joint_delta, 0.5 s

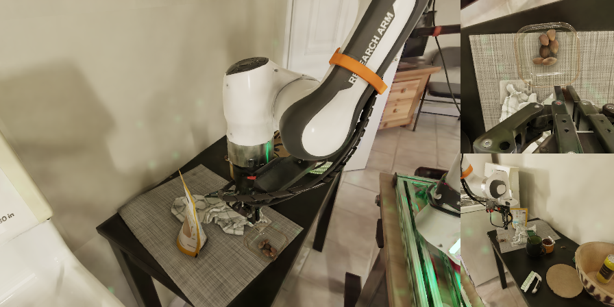R joints 14 9 9 -143 -4 150 50, 425 184 103, -3 -1 -100, 42 91 -3, 10. Camera 282 573 542, 38 -76 -54, -91 -42 -4

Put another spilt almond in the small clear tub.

R527577488485456606579490
